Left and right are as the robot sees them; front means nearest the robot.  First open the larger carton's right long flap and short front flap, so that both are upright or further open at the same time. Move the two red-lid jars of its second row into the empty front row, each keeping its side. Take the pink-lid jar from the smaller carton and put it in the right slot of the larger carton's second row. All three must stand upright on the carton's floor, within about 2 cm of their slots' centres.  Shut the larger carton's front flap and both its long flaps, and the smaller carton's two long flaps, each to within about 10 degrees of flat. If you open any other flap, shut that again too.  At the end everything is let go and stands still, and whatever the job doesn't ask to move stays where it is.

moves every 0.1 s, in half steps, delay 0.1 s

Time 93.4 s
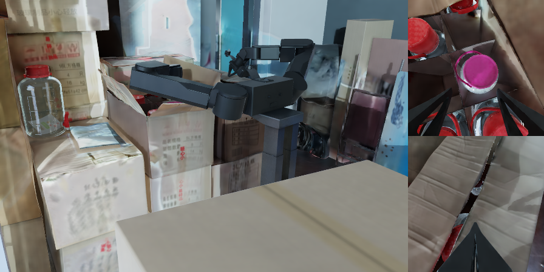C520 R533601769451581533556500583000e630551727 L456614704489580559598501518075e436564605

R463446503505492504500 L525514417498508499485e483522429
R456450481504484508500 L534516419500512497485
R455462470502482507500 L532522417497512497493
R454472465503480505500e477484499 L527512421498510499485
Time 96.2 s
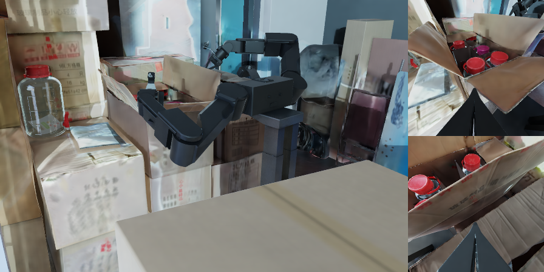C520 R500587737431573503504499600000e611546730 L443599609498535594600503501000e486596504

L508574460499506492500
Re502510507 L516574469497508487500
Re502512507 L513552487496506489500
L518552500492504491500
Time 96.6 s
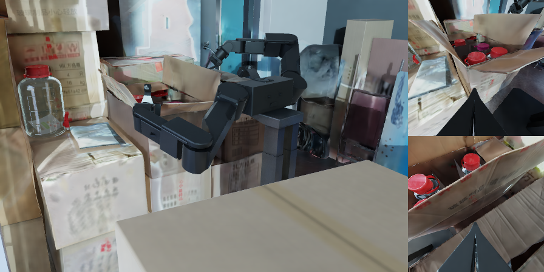C520 R500587737431573503504499600000e611547730 L441607600498531595600503501000e493600502

L528556507491508492500
L532556508493508489500
L529550509495508491500
L529544509494508492500
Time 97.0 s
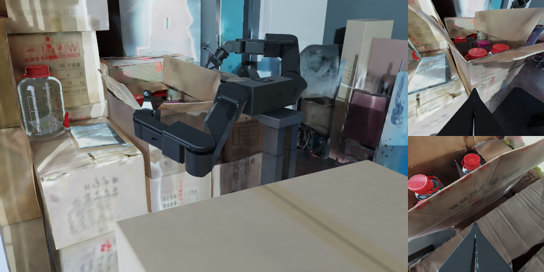C520 R500587737432573503504499600000e611547731 L442613600498531595600503501000e494603502

L526540509494506492500
L526540509494508492500
L529540509492508491500
L526538509492506491500
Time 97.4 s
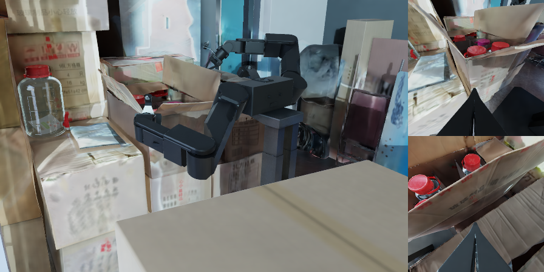C520 R500587737431573503504499600000e611547731 L442616600498532595600503501000e495605502

L526536509494506492500
L528530510494508492500
L528526510494508492500
L527524512494508492500
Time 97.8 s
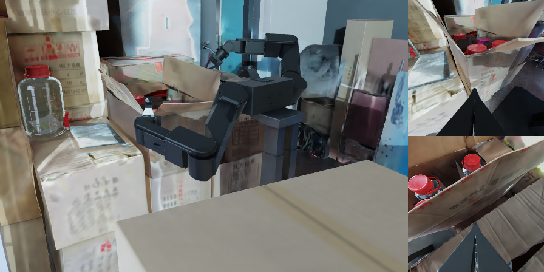C520 R500587737431573503504499600000e611547731 L442618599498532595600503501000e495606502

L527524512494508492500
L527524512494508492500
L527524512494508492500
L522516508494508495500
L519508508495506496500
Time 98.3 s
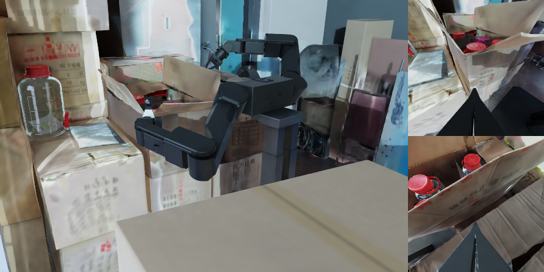C520 R500587737431573503504499600000e611547731 L443620600500533594600501500000e495606502

L512506507
L509502505
hold
hold
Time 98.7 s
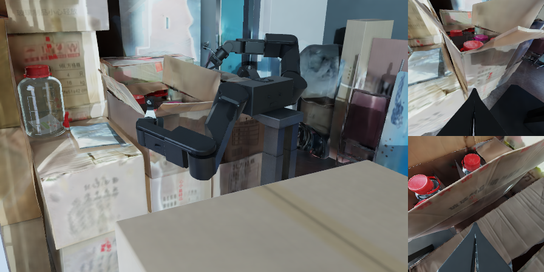C520 R500587737431573503504499600000e611547731 L445621600501534594600500499000e495605502

hold
hold
L526500516
L551500529
L563500531
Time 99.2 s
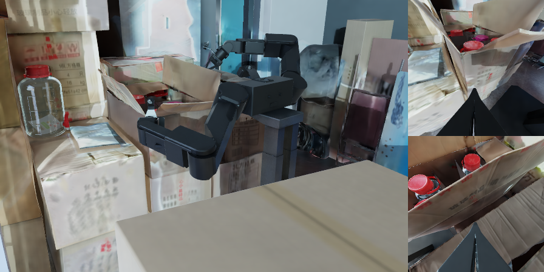C520 R500587737431573503504499600000e611547731 L449620604501534594600499499000e496605502

L564504527
L564504529
L561502527
L562502528
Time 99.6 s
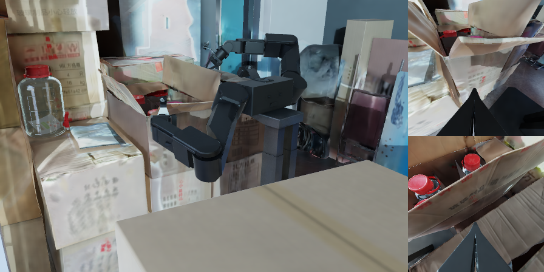C520 R500587737431573503504499600000e611547731 L460620609502534594600499498000e500607501

L561504530
L561500527
L535462524
L511428525
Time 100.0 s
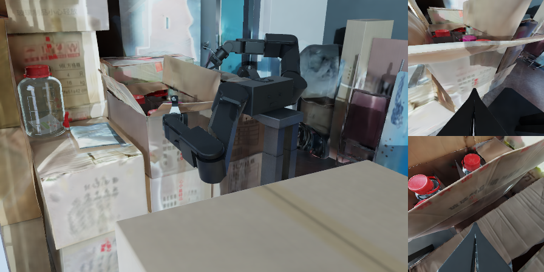C520 R500587737431573503504499600000e611547731 L469619614502535594600495500000e499606501

L499408533498500509500
L502410541495502509500
L499414551490498510500
L496418561485494509500
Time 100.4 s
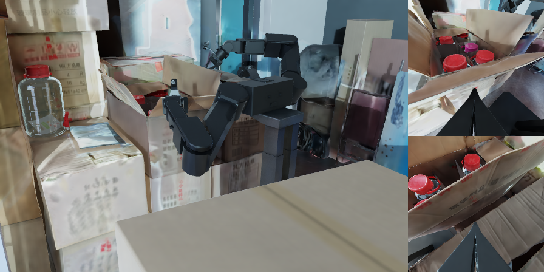C520 R500587737431573503504499600000e611547731 L466602622497539592600495505000e485599506

L497426576482496509500
L496432583482496509500
L499446580485498509500
L497458573488496505500
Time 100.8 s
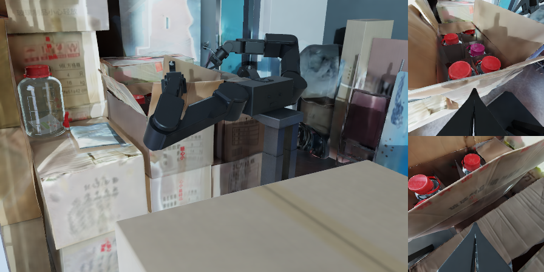C520 R500587737431573503504499600000e611547731 L464591637491553584599497512000e461586521

L493466562489494504500
L489472566490496502500
L478478570490494500500
L474482569490492500500
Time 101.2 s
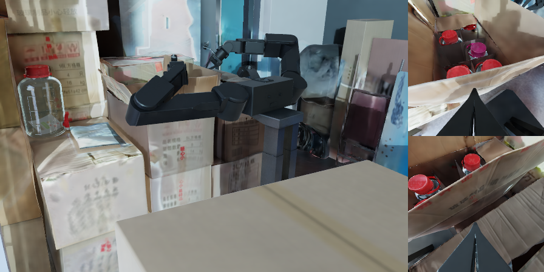C520 R500587737431573503504499600000e611547731 L463589649488562578599499516000e445575541

L474498569487492497500
L474508569485492496500
L474510566485492496500
L473522564485492496500
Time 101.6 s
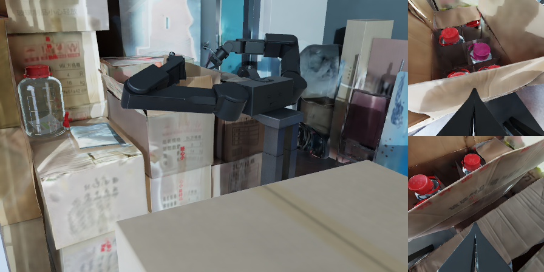C520 R500587737431573503504499600000e611547731 L460591662486570570598500520000e438568559

L471530564485490496500e479492582
L473534558484490494500e482496578
L478540555485492493500
L475542552487490497500
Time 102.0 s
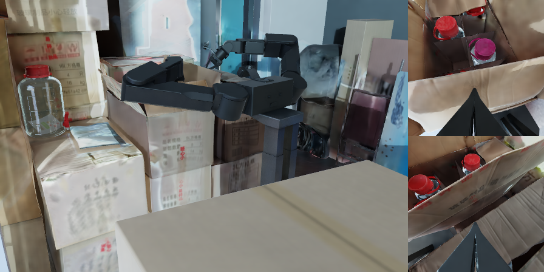C520 R500587737431573503504499600000e611547731 L457598673485578561597500524000e435566574

L476548548485490496500
L484550541488492495500
L483546533493492496500
L485546524493494499500
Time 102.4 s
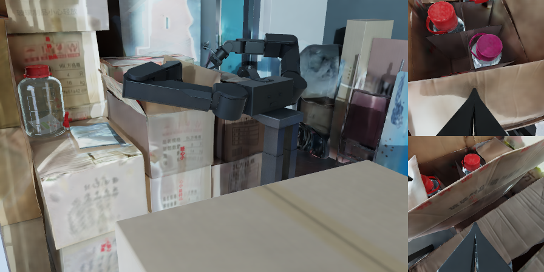C520 R500587737431573503504499600000e611547731 L455608680485583553596499528000e433566584

L486534520494496501500
L489526517
L487522513
L490522510
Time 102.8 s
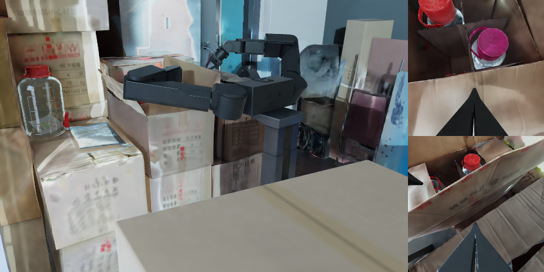C520 R500587737431573503504499600000e611547731 L454615682485584551596500529000e433568588

L490518510
L490514510498496499500
L490512510
L490514510
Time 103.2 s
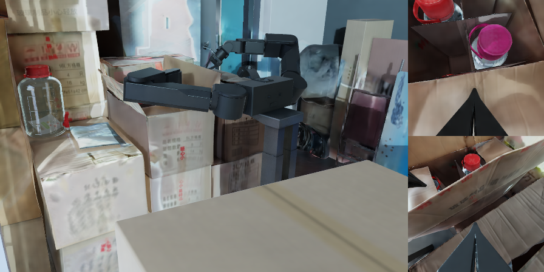C520 R500587737431573503504499600000e611547731 L454618683485585551595499530000e432570589

L491514508
L489508507
L491500508
L489498507
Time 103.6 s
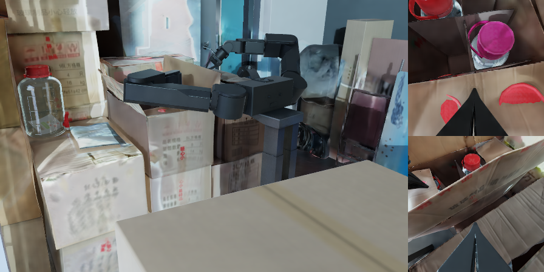C520 R500587737431573503504499600000e611547731 L454620683485585550595499530000e432571590

L492498506
L491498505
L492498506
L493498505
L495498503
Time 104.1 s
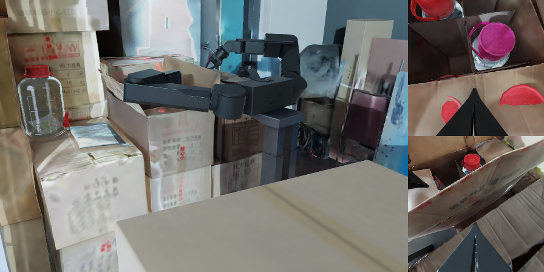C520 R500587737431573503504499600000e611547731 L453620684485585550595499531000e432571590

hold
hold
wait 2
L493476484503506503500
L485454464506510502500
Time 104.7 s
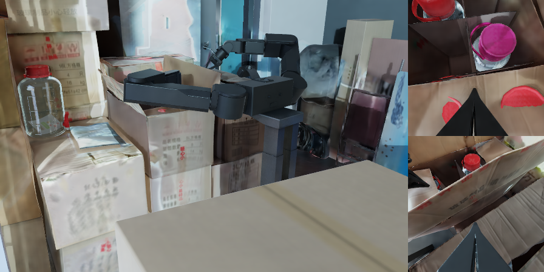C520 R500587737431573503504499600000e611547731 L454619684486585550596499527000e432570588

L474440453510506500500
L473434451513506500500
L483434455512512502500
L482436456512510502500
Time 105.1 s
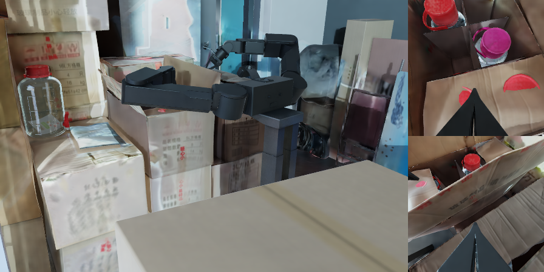C520 R500587737431573503504499600000e610547731 L449609675489583555598499520000e434570575

R474496484 L473438457513506500500
R449490471 L472440456511508499500
R429488454 L462438455513506500500
R423490449 L455436457513504500500
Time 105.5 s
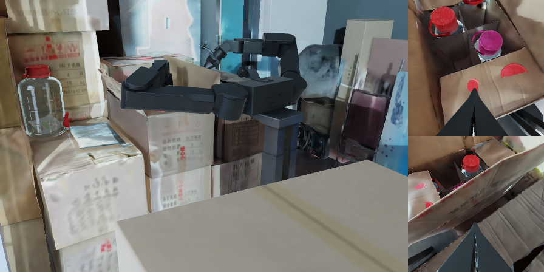C520 R493586733432573504504498600000e605546730 L445600667494579561599499511000e436571562

R430492465 L452440458511506499500
R432492470 L449442458513506500500
R430500465e429504498 L445444457514502499500
R428510461e426510498 L444446458514504499500
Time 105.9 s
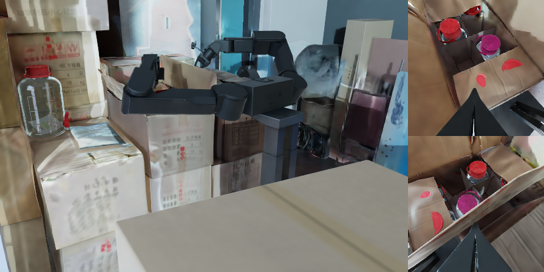C520 R481585726432573504505499600000e591543729 L437591660499576565600498503000e439572552

R430516463 L442448460513506500500
R434524466 L436448458513502500500
R436530468 L438448456514502499500
R439536470 L439448457514504499500
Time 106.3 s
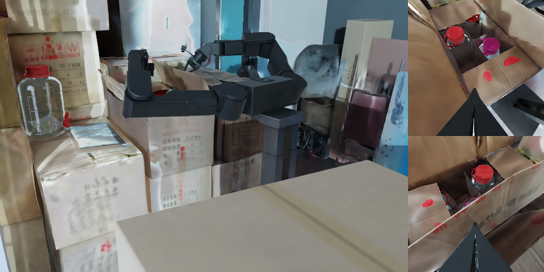C520 R468590719432573503504500600000e578545728 L428584653505572569600499494000e441574548

R445544473 L436450458511504499500
R449552476 L438450456511504499500
R453558479e444536498 L438448456513502500500
R460566482e449538499 L433462455513502500500
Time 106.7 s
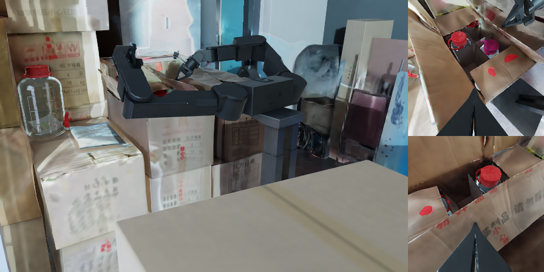C520 R459599714431573504504498600000e567549727 L418578646510569571599499487000e442574546

R467570483 L430472455513504500500
R475558490 L434484458510502498500
R483558496 L437508463508496496500
R487560500 L442530470
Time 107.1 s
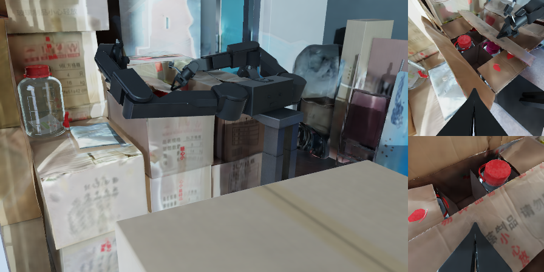C520 R454610711431572502504500600000e561556727 L406576637512565575599501484000e442575547

R490558500 L449538471
R510512500e499484492 L458546476
R528466500e525458492 L473558483e502500494
R533438504 L483562486e502500494
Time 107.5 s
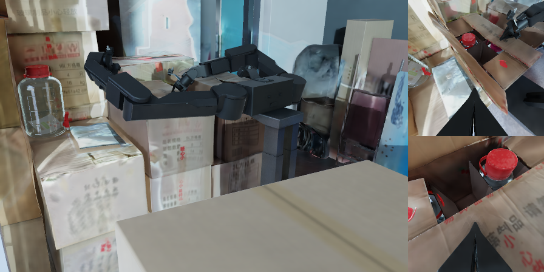C520 R455615710432573503504500600000e560557727 L399585636513563576598500482000e441576547

R539432503500500503514 L502552488
R543436502499502502507 L524540502
R538440498 L542546509
R551436495500504503512 L566504524497508500500
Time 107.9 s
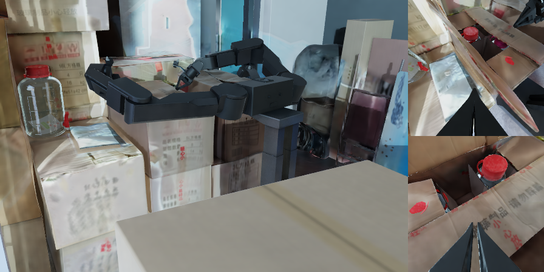C520 R463604712432573504505499600004e569550728 L400594636511563577599500486000e442577545

R571440496500508500516 L580464532
R575442497502508501529e576482511 L589448537502506504500
R566448495500506503521e569492511 L585448532505506504500
R554462488500502503510 L573462524502506504500
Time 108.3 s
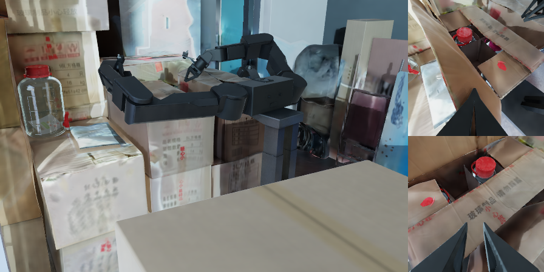C520 R476594713432573508512500599039e582545729 L412589643510565575599498488000e443576543

R558466496500506500521 L575470526
R560454493500508503521 L578472531502502504500
R558456496502508504511e557496503 L581476531
R558462493502506501521e554502503 L583484532501504506500
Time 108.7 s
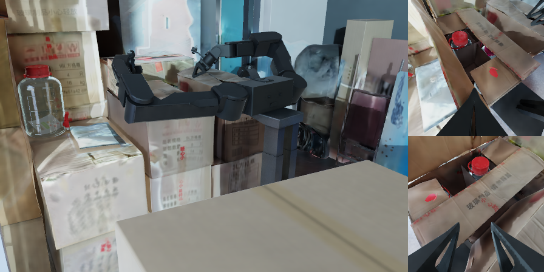C520 R488588713433573513520500598059e592544729 L423586648509566575600497491000e443576543

R556460495500504503521 L582492536498500506500
R557466498500506500511 L586494537498504506500
R558454499500508503521 L587504539496502505500
R559456494503506503520e555502496 L582512536496498505500
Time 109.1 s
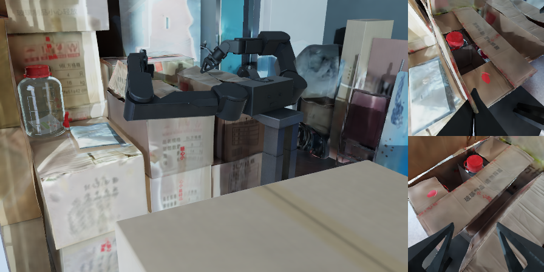C520 R499582714434573517525500597089e603544729 L433586655503568573600496499000e442574546

R557460498502506501511e552508499 L581516534495502506500
R528474495 L577528533493500505500
R508490496 L571538533495496503500
R502492494 L572544529492498504500
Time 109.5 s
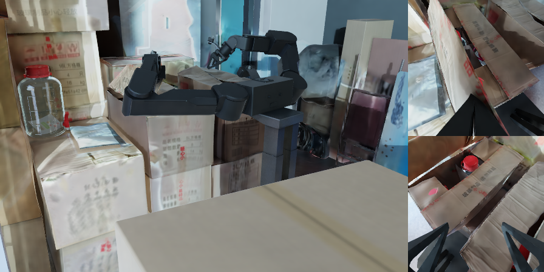C520 R506578714435573519528501596099e609545729 L443591663497570572600498507000e440572552

R499492494e495510506 L568552525490500502500
R499492494e495512509 L562562523493500502500
R498498493 L554568519492500501500
R500506497 L549572512490504500500
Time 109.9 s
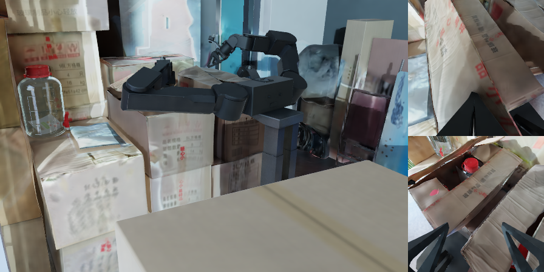C520 R506576714434572519528500596099e609546730 L452600668492572569599499513000e437570560

R501504498 L542574512494504501500
L533562504e487522528
L531564497494504498500e488526521
Re492516509 L524560499
